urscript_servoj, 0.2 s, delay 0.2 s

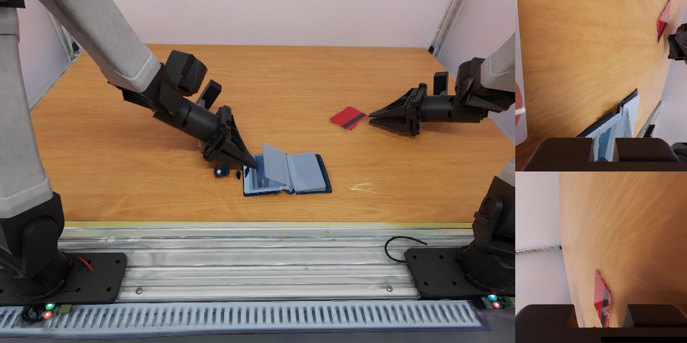R joints -19 119 49 13 -64 38, 363 -258 24, 53 77 -37, -24 -29 -93, 11. L joints -28 108 42 10 47 -48, 218 22 22, 0 -82 -57, 8 -57 82, 0. Camera -196 31 425, 70 -3 -71, -3 -100 2
servoj([-0.3357, 2.0693, 0.8502, 0.2319, -1.1109, 0.6663]) # right
rq_move(216) # right
servoj([-0.4974, 1.8868, 0.7368, 0.1758, 0.8129, -0.8378]) # left
rq_move(255) # left

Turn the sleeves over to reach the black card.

servoj([-0.3476, 1.9454, 0.9676, -0.3029, -1.0528, 0.3695]) # right
rq_move(170) # right
servoj([-0.5311, 1.8927, 0.7438, 0.1882, 0.7695, -0.8528]) # left
